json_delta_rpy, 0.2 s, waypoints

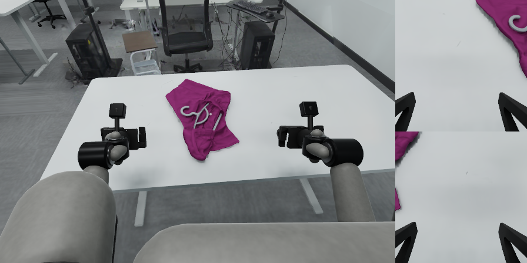R 517 -260 148, 80 0 -61, 0 -100 0, 89. L 519 297 151, 80 -1 -60, 0 -100 1, 89. Base. Camera 66 61 652, 68 1 -74, 0 -100 -1

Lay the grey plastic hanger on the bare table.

{"right": {"position": {"x": 0.0, "y": 0.0, "z": -0.1}, "rotation": {"roll": 0.1, "pitch": 0.0, "yaw": 0.1}}, "left": {"position": {"x": 0.0, "y": 0.2, "z": 0.0}, "rotation": {"roll": 0.0, "pitch": 0.0, "yaw": 0.1}}, "base": {"forward": 9.4, "left": 2.7, "turn_left": -0.1}}
